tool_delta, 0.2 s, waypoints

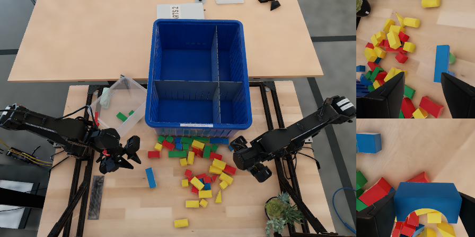R 264 929 229, -13 99 0, 56 7 -83, 55. L -170 831 203, 64 72 -29, -77 54 -36, 37. Camera 1037, -1 91 42, 100 1 0

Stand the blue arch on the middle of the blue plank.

R494499501500499496459 L500500500500500500499
